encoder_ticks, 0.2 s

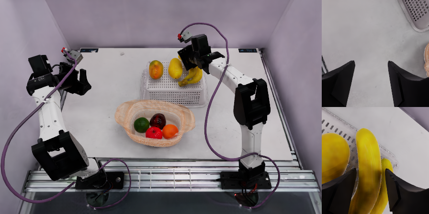R joints 23 119 101 -18 2 -14, 539 -93 161, 76 28 -59, 49 -84 23, 49. L joints 26 78 74 -46 39 35, 341 369 239, 73 -34 -59, -42 -91 1, 59. Camera -204 30 933, 52 2 -85, 0 -100 -2
2306,3404,3203,1840,2066,1886,49,2340,2930,2895,1529,2487,2444,59

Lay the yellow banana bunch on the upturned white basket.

2308,3399,3232,1805,2063,1884,50,2340,2930,2895,1529,2487,2444,59
